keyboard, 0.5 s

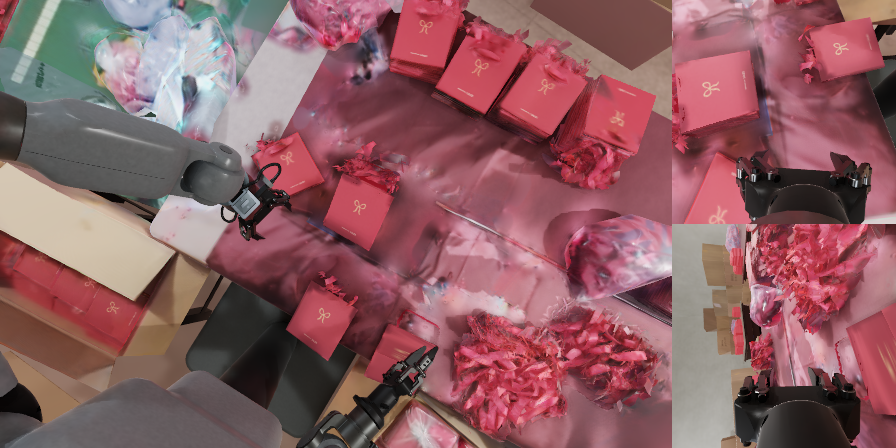R 203 821 -202, 74 32 60, -25 95 -20, 52. L -140 863 80, 25 94 -21, -69 2 -72, 89. Camera 951, 0 100 9, 100 0 0

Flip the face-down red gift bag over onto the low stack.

R> a29 f15 s45 q1 L> a6 w62 i1 e4 j1
